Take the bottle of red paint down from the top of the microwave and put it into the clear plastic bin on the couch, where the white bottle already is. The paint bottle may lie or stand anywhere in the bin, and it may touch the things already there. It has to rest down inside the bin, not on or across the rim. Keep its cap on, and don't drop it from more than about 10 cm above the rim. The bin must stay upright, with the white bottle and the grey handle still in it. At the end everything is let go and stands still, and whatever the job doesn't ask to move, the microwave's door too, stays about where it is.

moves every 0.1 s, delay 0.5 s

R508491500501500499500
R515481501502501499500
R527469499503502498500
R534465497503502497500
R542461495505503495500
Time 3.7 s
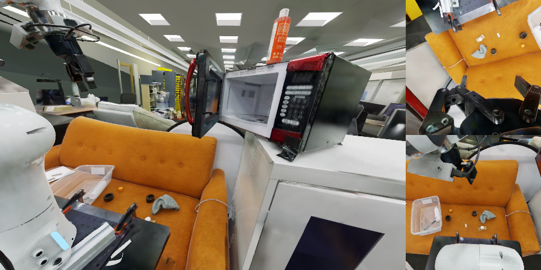C519 R396511379527596511417517552086e382464253

R547460494506504494500
R550461492507504493500
R551463492508504493500
R552466492509504493500
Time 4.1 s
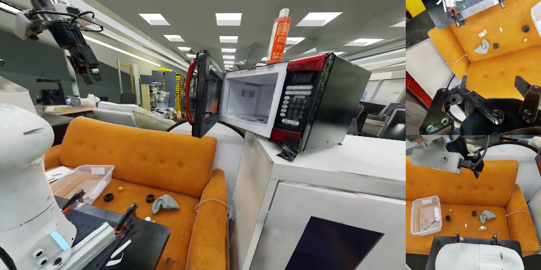C519 R405500379530594515418517555086e381464253

R553467492509505493500
R554468492509505492500
R555469492509505492500
R555471491509505492500
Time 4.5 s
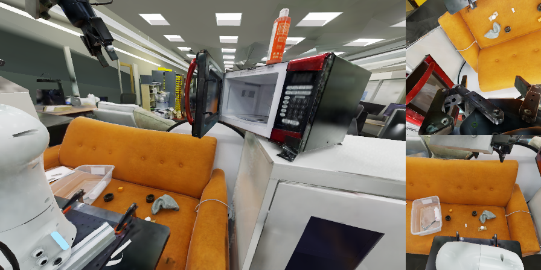C519 R426483377540589523424518562086e378466252

R556472492510505491500
R557473493510506491500
R558475494510506492500
R559476495509506492500
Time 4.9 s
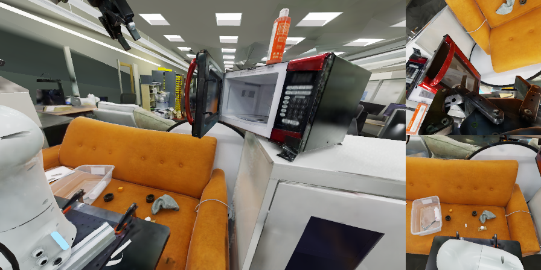C519 R449469373551580531431517571086e376467252

R559476495509505491500
R560479495509505492500
R561481496509505492500
R563483498509505492500
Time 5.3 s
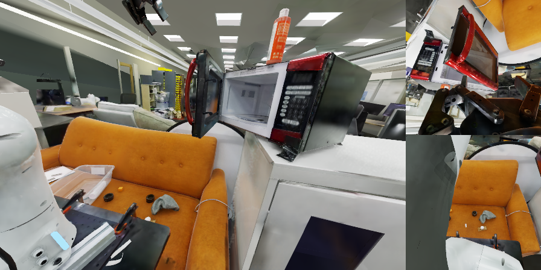C519 R476456369565566538441513579086e375465255

R563485500509505493500
R563489501508505494500
R564490503507504494500
R557496507505503494500
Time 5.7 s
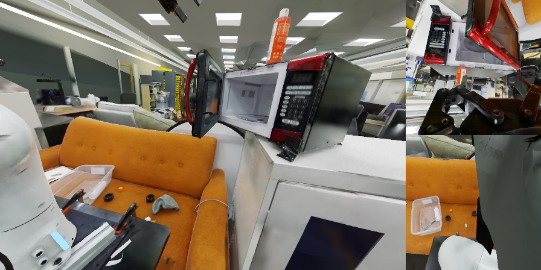C519 R498448367574554540447509584086e378460261

R551500509505503495500
R537502510504502497500
R531503508502502498500
R519503506
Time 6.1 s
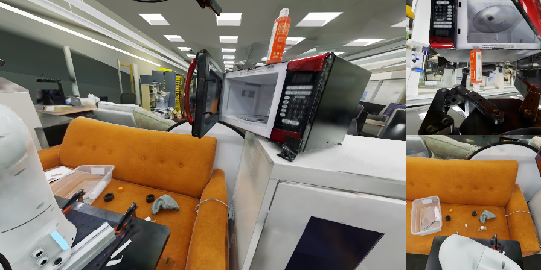C519 R527443368582540541454503589086e387451273

R513503505501501499500
R505501502
R503500499
hold
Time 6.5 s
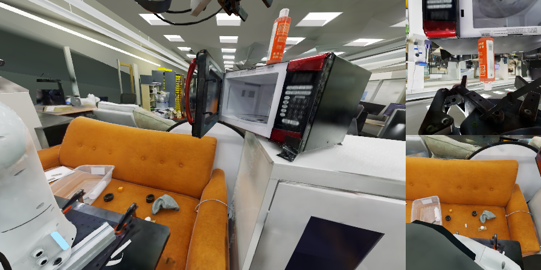C519 R541444372585535540457501590086e395446282

hold
hold
hold
R506500505
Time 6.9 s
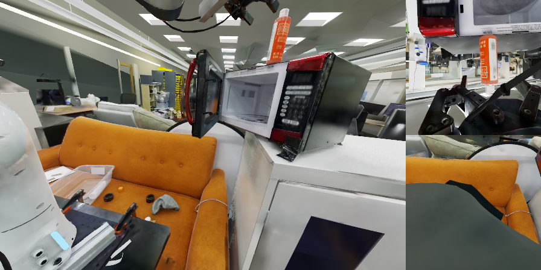C519 R544445373585534540458500591086e398445286

R511500510
R522502518501499500500
R528503522
R532506521500498500500
R532507519
R528507514
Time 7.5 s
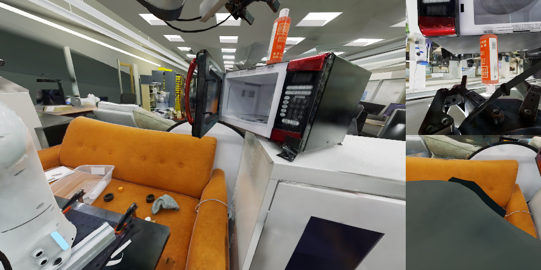C519 R546445374585535539458501591086e401444289

R524507512
R517506510
R514504507
R510502504
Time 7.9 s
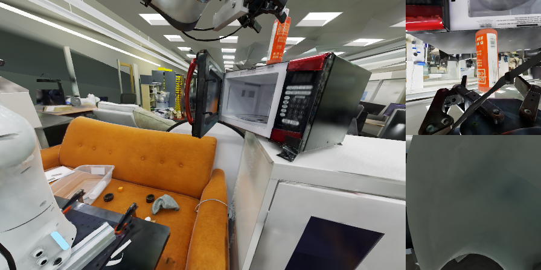C519 R560449384584535541456500590086e410444300

R507501502
R503500501500500499460
R501500501500500499460
R501500500500500500460
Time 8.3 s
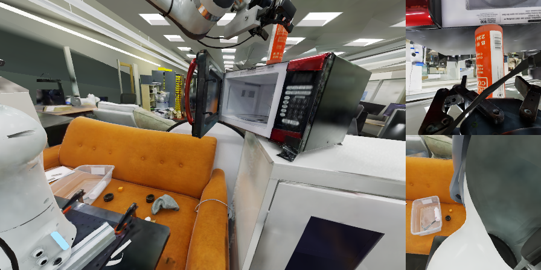C519 R567451387584535541456500590086e415444307

R501501500500500500460
R501500500500500500460
R501501500500500500460
R501501499500500500460
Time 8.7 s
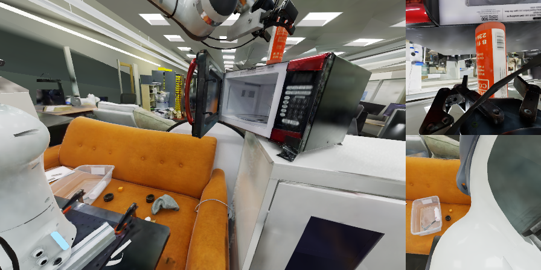C519 R568451388584534541456500590073e416444309

R501501500500500500460
R500501500500500500460
hold
hold
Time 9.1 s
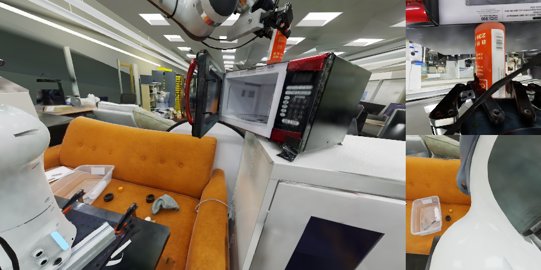C519 R568451388584534542456500590045e416444309

hold
hold
hold
hold
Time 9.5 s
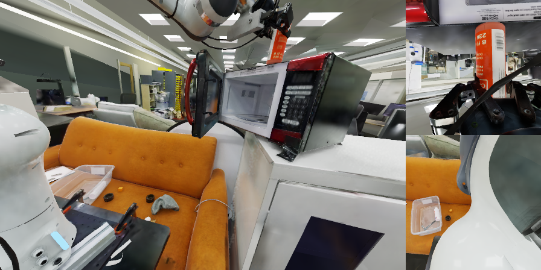C519 R568451388584534542456500590045e416444309

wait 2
R499493500
R498485500
R489470502
R481456504
R467461505500499500490
R459470507499498501490
R448480511498497501490
R444483511497497501490
R438488513497496502490
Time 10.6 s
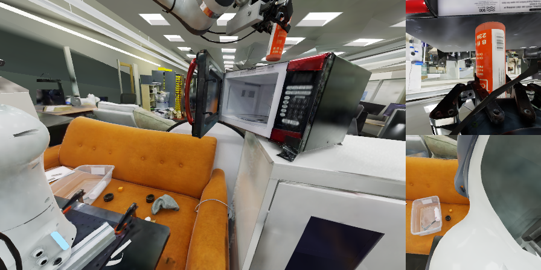C519 R564443389584534542456500590045e414444306

R435491515496495502490
R433495516496494503490
R434498515496494503490
R434504516495493503490
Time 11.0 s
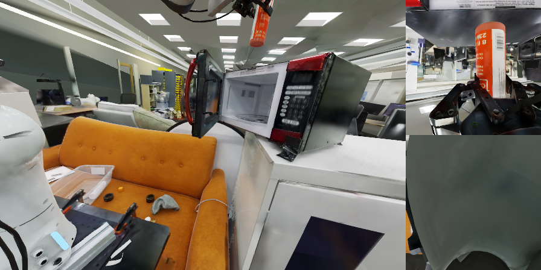C519 R541435394581539544451503587045e406444294

R434507516495493503490
R434512516495492504490
R436514515495492504490
R437518515494492504490
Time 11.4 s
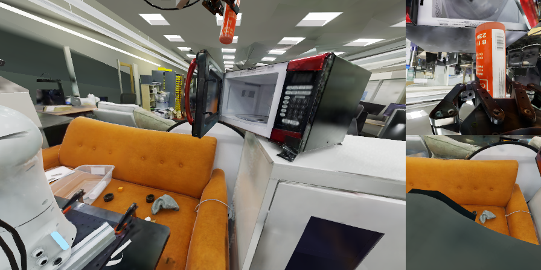C519 R513435402574546548443506582045e398446284

R437520515494492504490
R438524515494491505490
R440525513494491505490
R441528512494490505490
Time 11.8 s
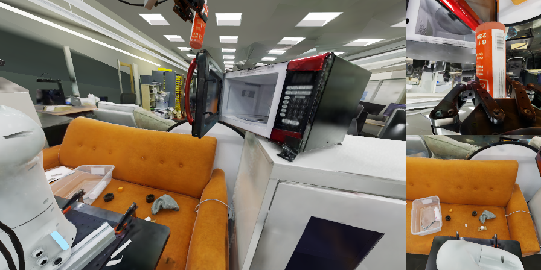C519 R485443409566555551434509574045e393448277

R441528513494490505490
R442531512493490505490
R444532512493490505490
R445534512494490505490
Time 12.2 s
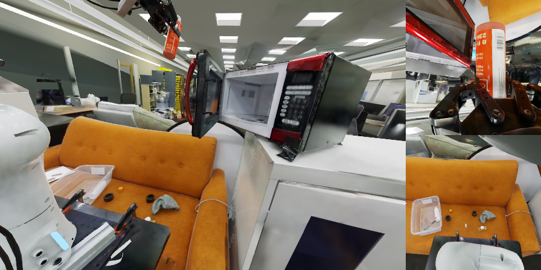C519 R463454415556564553425511565045e392450273

R446535512494490505490
R446537512493490505490
R447537512493490506490
R449539511493490506490
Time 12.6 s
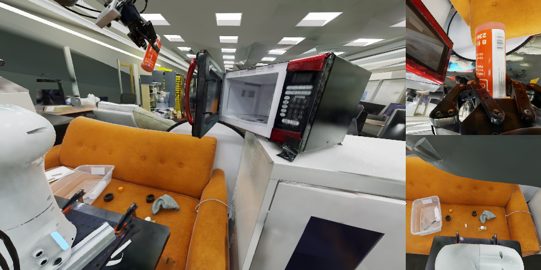C519 R435472420541575552415512551045e394450272

R450539511494490506490
R449541511494490505490
R450542511494490505490
R451544510494490506490
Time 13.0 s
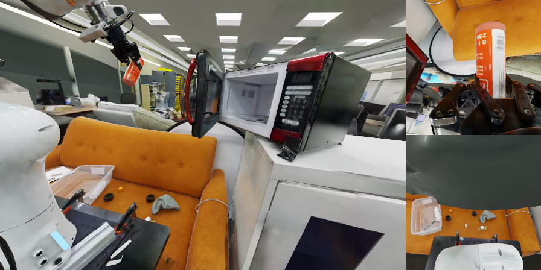C519 R415489424530583548408511539045e396449274

R453544510494490506490
R454545509494490506490
R453545509494490506490
R454546509494491506490
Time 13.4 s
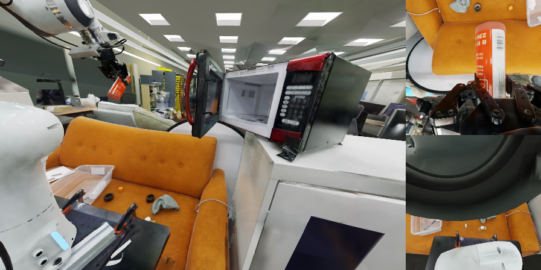C519 R394509427517590541403507524045e398446283

R455547509494491506490
R455548509495491506490
R456548509495492505490
R456548508495492505490
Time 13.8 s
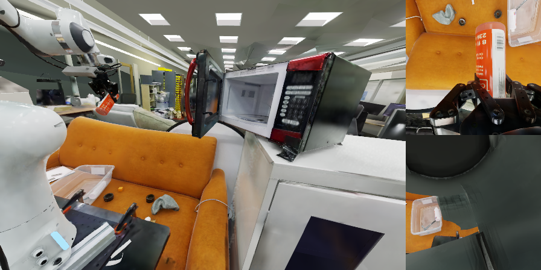C519 R375531429504595532400501510045e398443296

R456549508495492505490
R458550508496493505490
R458551508496493505490
R458551508496493505490
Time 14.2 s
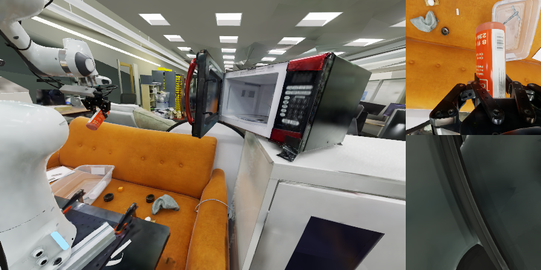C519 R357554431494597522400495498045e395444315

R459551508496494505490
R463547507497495504490
R466543507498496504490
R472532507499497503490
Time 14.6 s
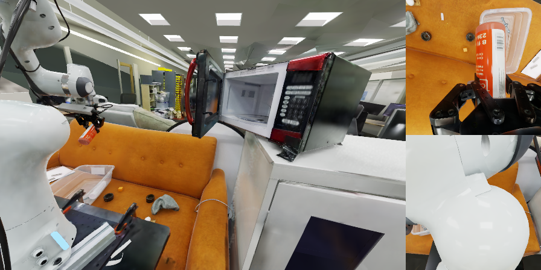C519 R338581432486598512402487487045e387451338

R477526506499497502490
R483515505
R487509505
R493501505
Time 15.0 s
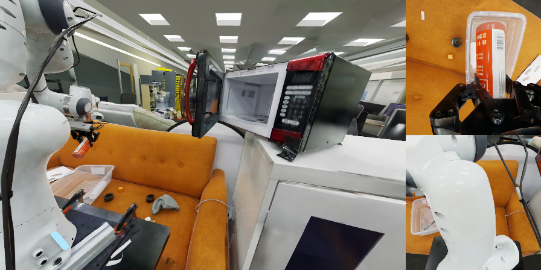C519 R325603432481598505403482481045e381462354

R497497505
R498495505
R497495504
R498497501
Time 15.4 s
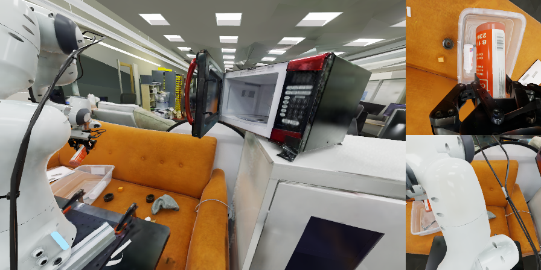C519 R319610432480598503404481479045e378468360

R499498500
hold
hold
hold
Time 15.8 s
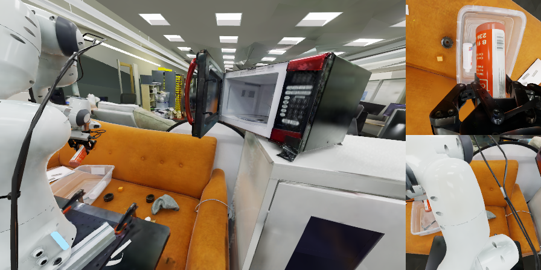C519 R319610434480598504404481479045e377468361

hold
hold
R493509503
R487519506499499501490
R476536511
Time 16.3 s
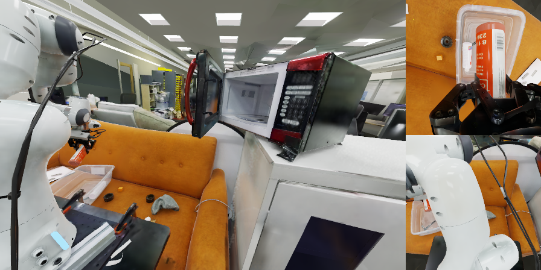C519 R319610434480598504404481479045e377470362

R472546515
R470550516
R472549515499500499490
R477549514
R480550513
R482553511499500499490
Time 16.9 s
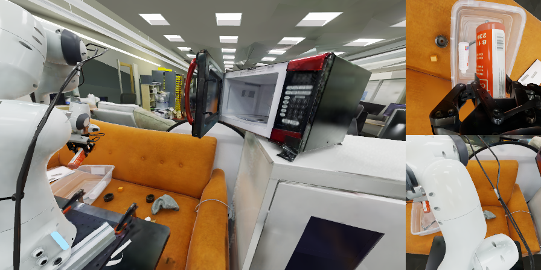C519 R309625437478598502405479478045e371482368

R482554510
R485552510
R488550508
R492546506
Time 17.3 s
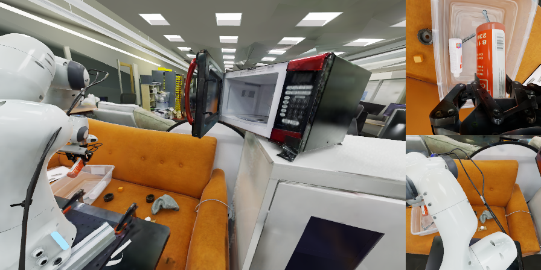C519 R300646441479598500404480479045e364503375

R494542505
R496537504
R497534503
R497526503
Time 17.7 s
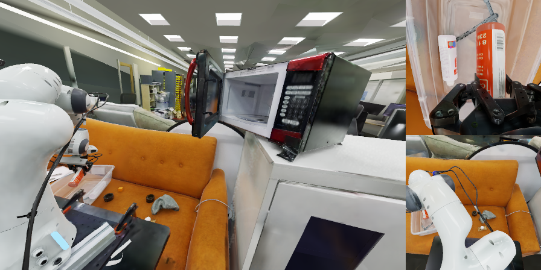C519 R294667443479598500404480479045e359525376

R498520502
R499513501
R500509501
R500505501
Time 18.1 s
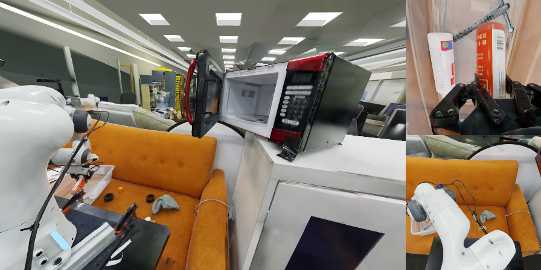C519 R293681444479598500404480479045e359541374

R500502500
hold
hold
hold
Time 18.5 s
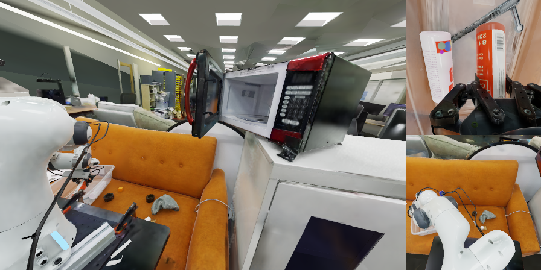C519 R293687445479598500404480479045e359551371

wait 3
R500501500500500500526
R500501500500500500526
R500500500500500500526
R500500501500500500519
R500501499500500500509
